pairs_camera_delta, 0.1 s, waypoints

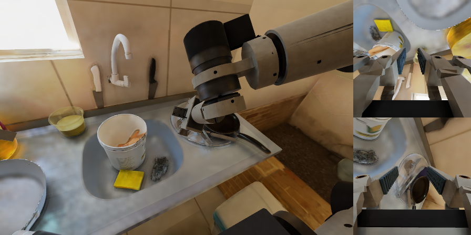R 30 1 509, -11 5 99, 29 -95 8, 56. L -395 39 321, 2 33 94, -100 -9 5, 23. Base. Head -24 39. Camera 484, 8 -77 -63

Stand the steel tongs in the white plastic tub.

R: position x=+50 y=+23 z=+24 rotation rx=-10.8 ry=+0.5 rz=+25.6 grip=+1 | L: position x=+0 y=+0 z=+1 rotation rx=+0.0 ry=-0.1 rz=-0.2 grip=+2 | base forward=+0 left=+0 turn_left=+0.0 | head pan=+0.2 tilt=-0.1
